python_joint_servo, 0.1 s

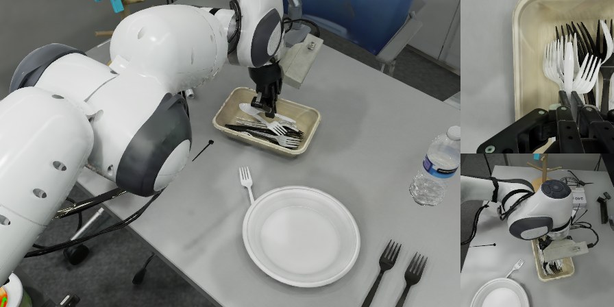R joints 4 67 13 -54 -22 125 -85, 795 125 54, 10 -10 -99, -96 -26 -8, 8. Camera 107 -338 841, 50 43 -75, 65 -76 0
arm.servo_j([0.063, 1.174, 0.223, -0.949, -0.379, 2.176, -1.477])
arm.gripper.move(0.008)

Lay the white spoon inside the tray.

arm.servo_j([0.054, 1.196, 0.229, -0.949, -0.375, 2.216, -1.495])
arm.gripper.move(0.000)
